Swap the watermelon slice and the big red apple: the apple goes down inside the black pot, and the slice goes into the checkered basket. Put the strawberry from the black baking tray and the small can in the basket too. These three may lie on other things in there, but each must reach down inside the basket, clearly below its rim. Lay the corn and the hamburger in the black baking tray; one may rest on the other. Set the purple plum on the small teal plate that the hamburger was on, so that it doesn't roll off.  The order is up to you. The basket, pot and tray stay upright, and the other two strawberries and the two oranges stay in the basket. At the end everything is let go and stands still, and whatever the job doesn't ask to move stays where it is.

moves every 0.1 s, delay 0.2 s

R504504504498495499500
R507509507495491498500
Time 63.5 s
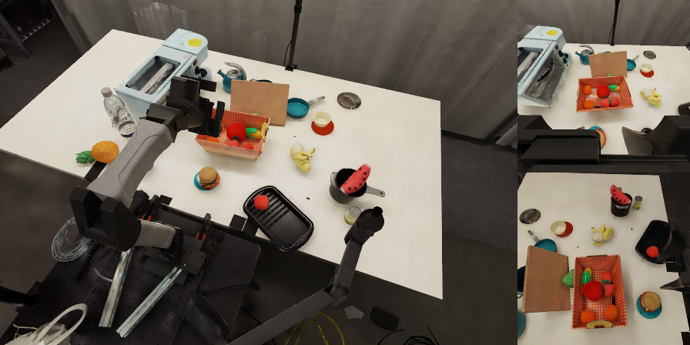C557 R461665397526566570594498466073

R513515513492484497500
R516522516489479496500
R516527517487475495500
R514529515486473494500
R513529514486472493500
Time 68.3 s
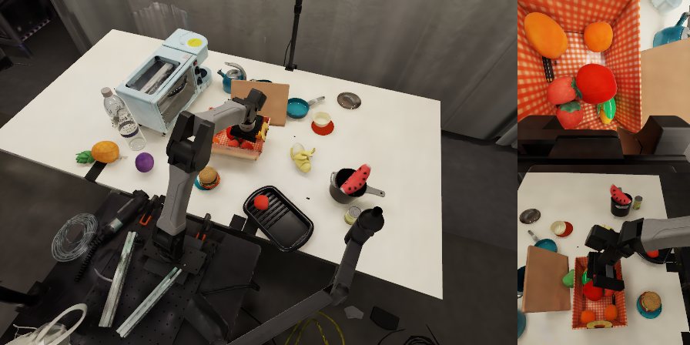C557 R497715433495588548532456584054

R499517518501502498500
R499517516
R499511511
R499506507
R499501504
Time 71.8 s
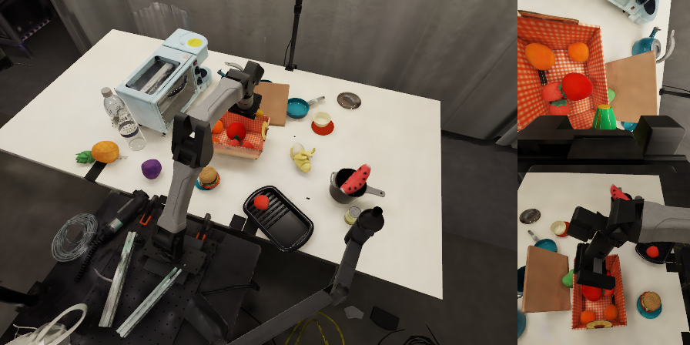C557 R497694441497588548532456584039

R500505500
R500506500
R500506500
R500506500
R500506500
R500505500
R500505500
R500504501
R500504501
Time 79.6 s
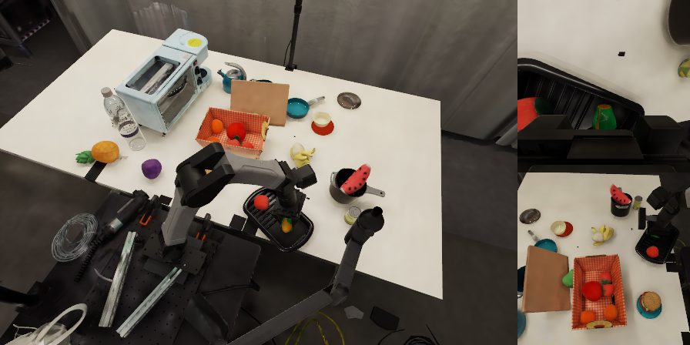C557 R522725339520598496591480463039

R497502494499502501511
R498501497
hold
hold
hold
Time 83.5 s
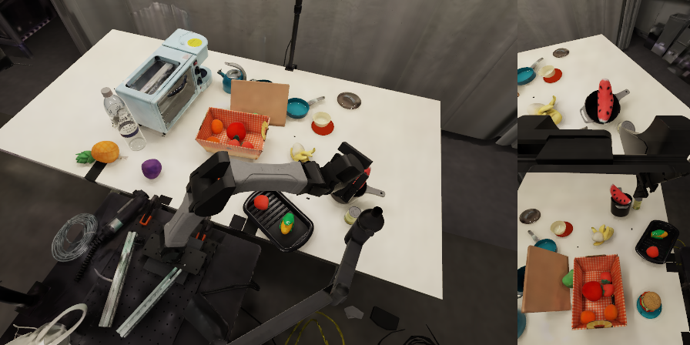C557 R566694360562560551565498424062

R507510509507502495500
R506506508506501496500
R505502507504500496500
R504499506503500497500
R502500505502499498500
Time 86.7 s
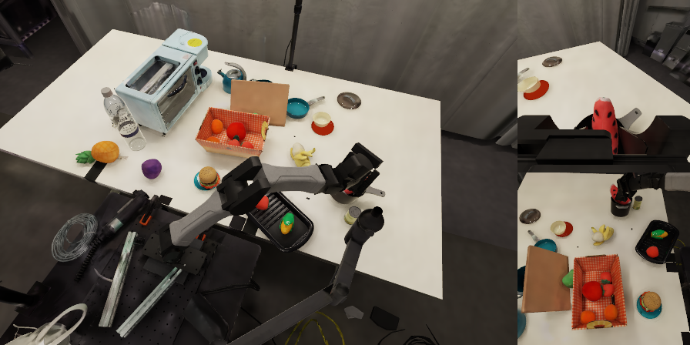C557 R585708374566552554563500422061

R499503499499500501490
R499502499500500501495
R500501500500500500490
R500501500500500500490
R500500500500500500490
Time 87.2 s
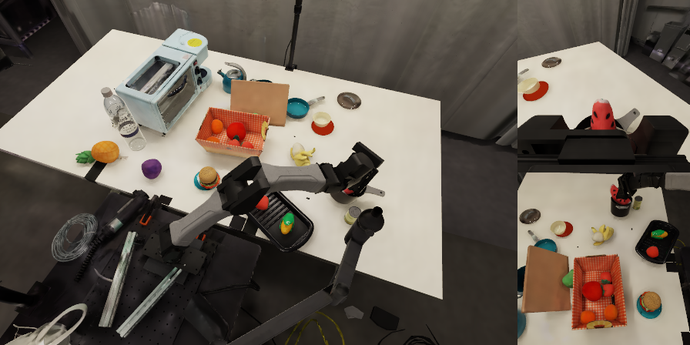C557 R585707374566552554563501422043

R500500500500500500490
R500500500500500500495
R500500500500500500495
R500488500500500500495
R500476500500500500505
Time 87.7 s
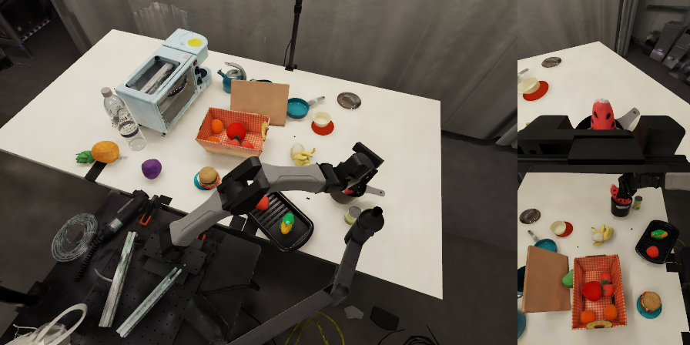C557 R585707374566552554562501422038

R501458500501500497500
R501443500503500493500
R499442500503500492500
R498439500504500491500
R499443500504500491500
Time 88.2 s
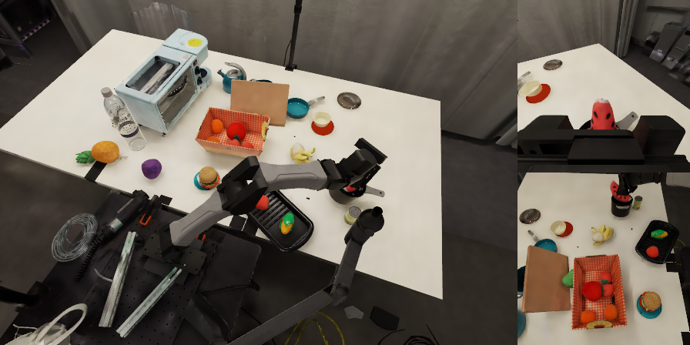C557 R585703374566552554562501422038

R500450500503500491500
R500459500503500493500
R500466500502500494500
R500468500502500494500
R500468500502500494500
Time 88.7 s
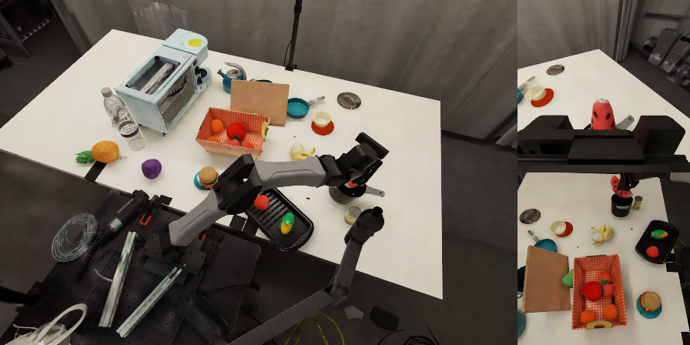C557 R585696374568550554562500422038

R500469500502500495500
R500476500502500496500
R500487500
hold
R501506501
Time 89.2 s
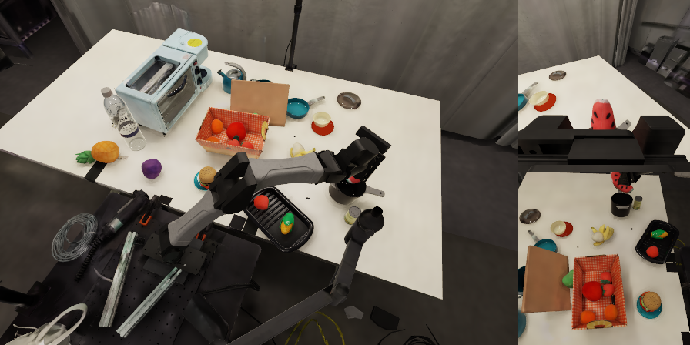C557 R585687374570545555562498422038

R501507501
R501507501
R501507501
R501506501
R501506501
R501506501
R500507501
R500508500
R500509500
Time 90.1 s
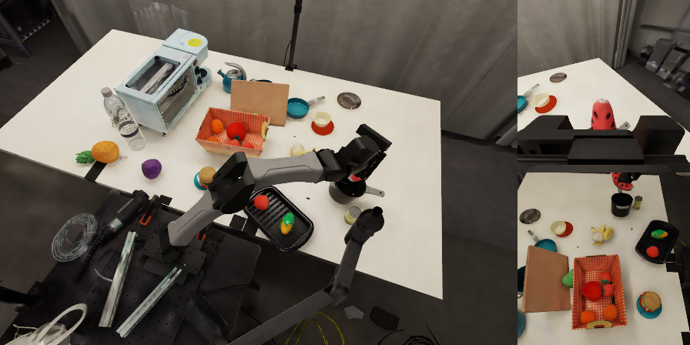C557 R585685374571544555562498422038

R500508500
R500505501
hold
hold
hold
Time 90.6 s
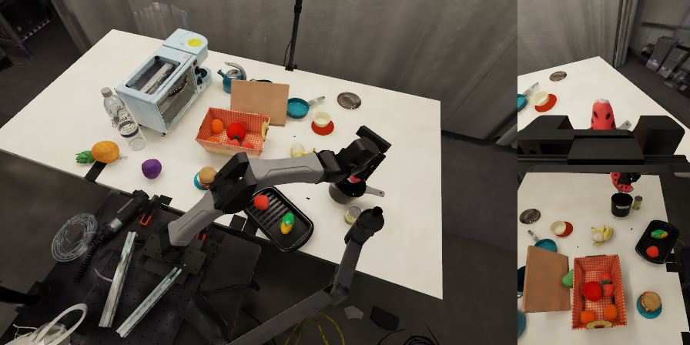C557 R585687374570545555562499422038

hold
R490489505499499500500
R479478511
R468473517497497501500
R458468521496496501500
R454462521495495501500
R464467512495497500500
R465473508495498501500
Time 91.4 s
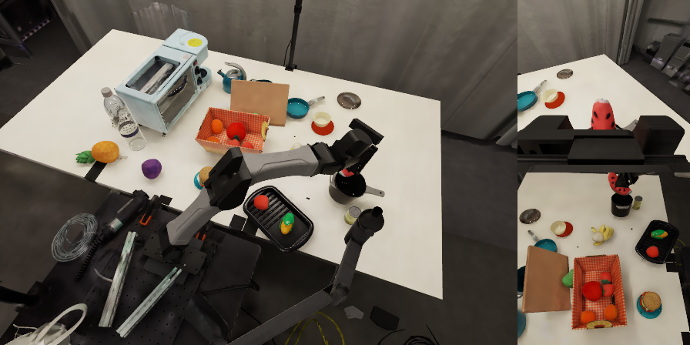C557 R578685381566548557566499425038

R463482507494499502500
R457486508492498503500
R464488505493499502500
R461485510494498501500
R460484510493497501500
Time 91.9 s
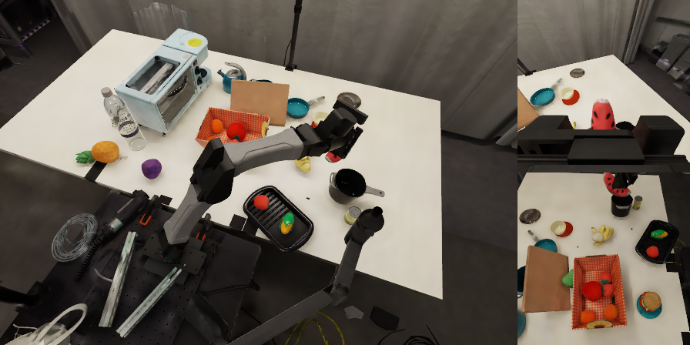C557 R567678388563551558569498428038

R456484510493497501500
R464484506494498500500
R462486506493498500500
R461487507493498501500
R457489508492497501500
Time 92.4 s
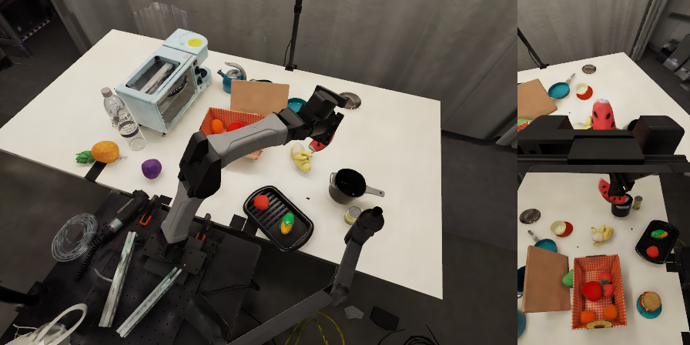C557 R552674398557556560574496433038

R463491504493498501500
R461491505493498501500
R460492505492498501500
R457493507492498501500
R464493503493498501500
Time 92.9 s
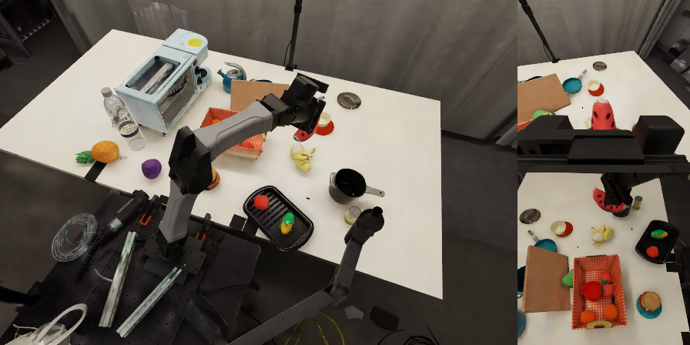C557 R540672406553560560578493438038

R463492505493498501500
R462492504493499501500
R459490506493499500500
R467487504495499499500
R465484506496499499500
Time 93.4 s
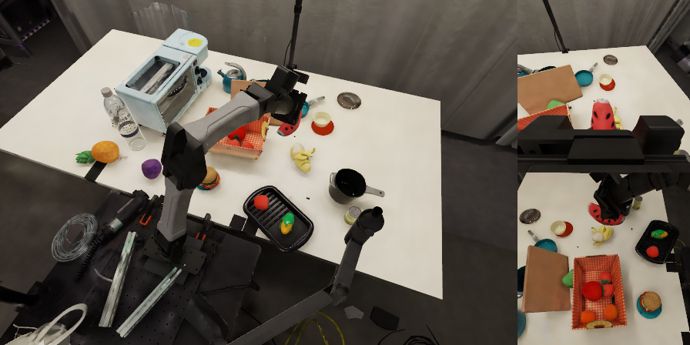C557 R526674413547567557582490444038

R466483506496499498500
R463482508496499498500
R471482505497500498500
R469486507496499498500
R468491508495499499500
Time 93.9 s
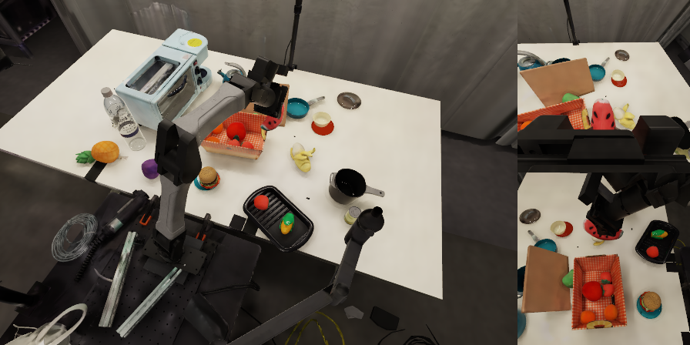C557 R511675421543572555586488450038

R465496509494499499500
R474500505494500500500
R476514505492499500500
R480526503491499501500
R486535500490499500500
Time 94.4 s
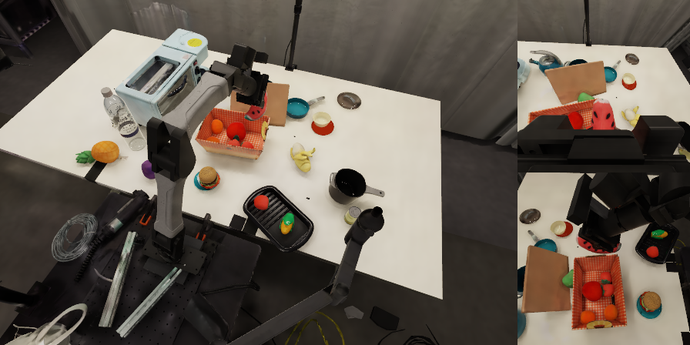C557 R498671428540573556588486455038

R489541497490498500500
R494545496490498500500
R499545497492497499500
R503543498493497498500
R503541498494496498500
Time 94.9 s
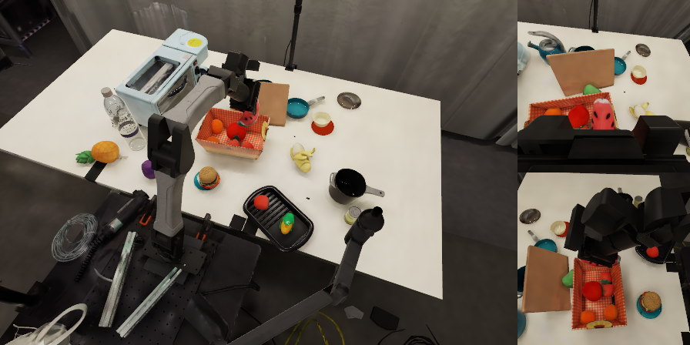C557 R492683429536579550590484459038

R504539500495496497500
R503537500496496497500
R503528500497497497500
R502524500498497498500
R502520500498498498500
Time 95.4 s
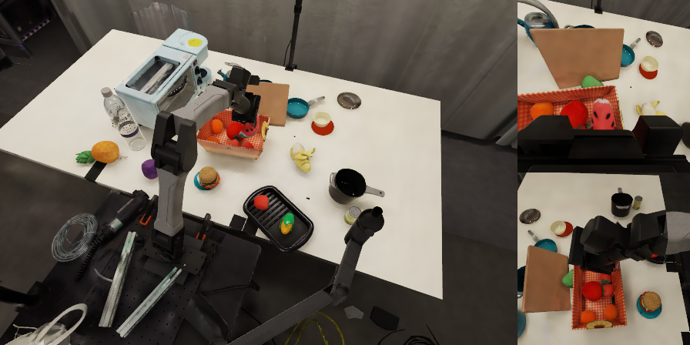C557 R492698429534582545591482464038

R501520499499498498500
R501518498498498498500
R500518497498498498500
R500516497
R500516497
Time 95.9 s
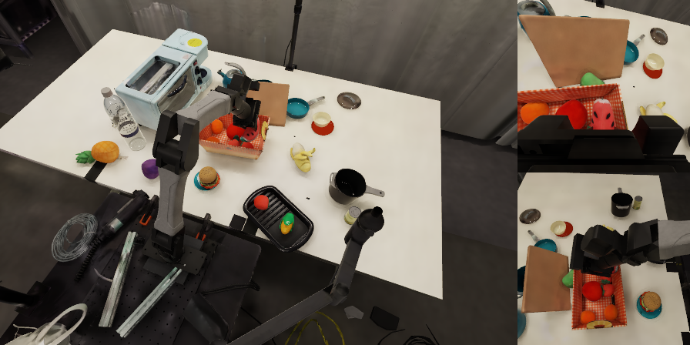C557 R492703429534582546592481465038

R500516496
R500515497
R500515497
R500513496
R499511496497499499500
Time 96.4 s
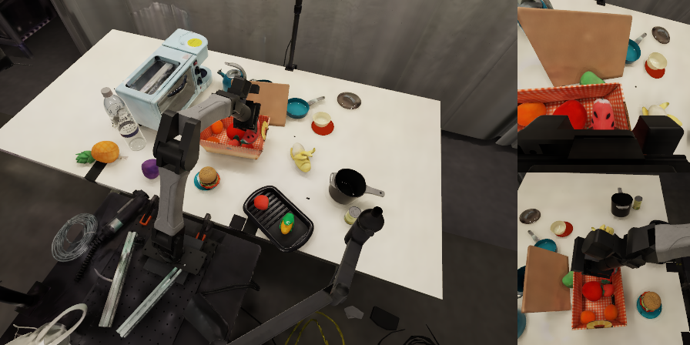C557 R493707429534582546592481465038

R499509495497499499500
R499508495
R499507495498499499519
R499506495498499499519
R499506495498499499512
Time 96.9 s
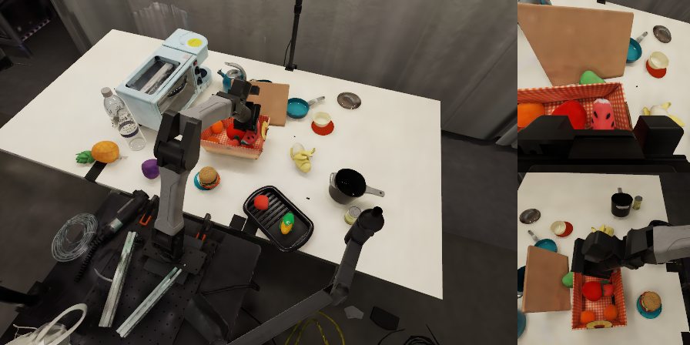C557 R493708429534582546592481465041

R500503497
hold
hold
hold
hold
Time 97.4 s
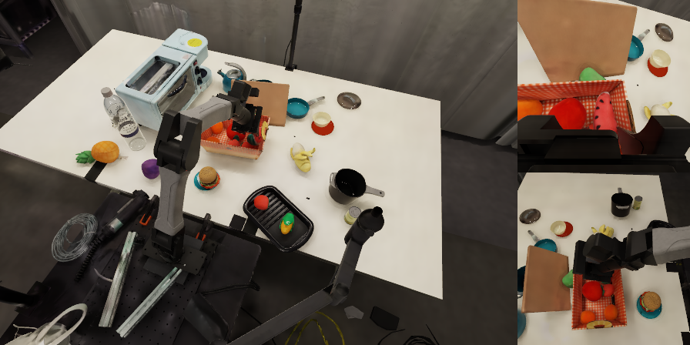C557 R493710428534582545592480467056

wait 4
R500488499
R500476499
R497457500500500500518
R496438501501500500518
R485442503504505504509
R473455501506509509500
R464476495506511511500
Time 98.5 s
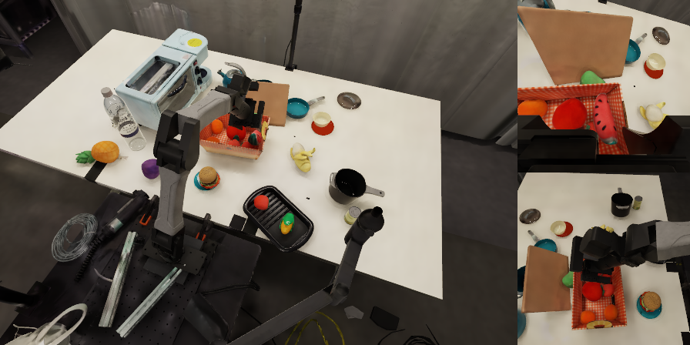C557 R492701430534583545592480467075

R463486495505511512500
R468490496506510510500
R475490497505509508500
R482489497505508506500
R486487500506507505500
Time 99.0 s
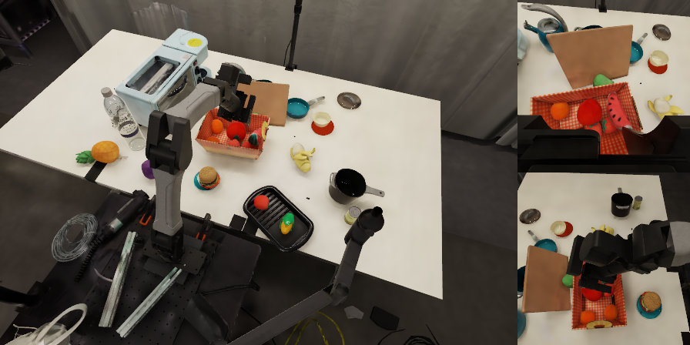C557 R481697431531584546590490458074

R488486500506506504500
R489485501506505503500
R490484502507504502500
R490484503507504502500
R491484503507504502500
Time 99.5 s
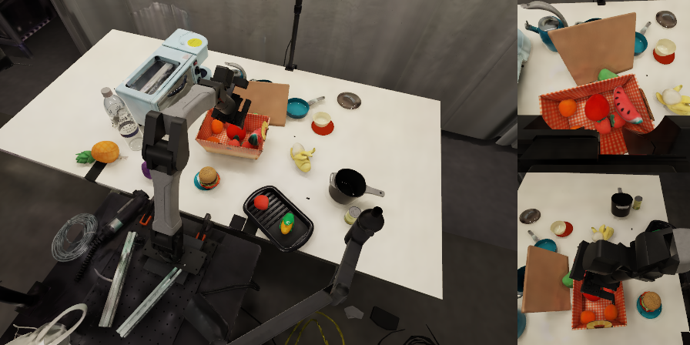C557 R476698430529585545588495453074

R495483504506503501500
R498483503506503500500
R499483502505502500500
R500483502505502500500
R500483502505502500500
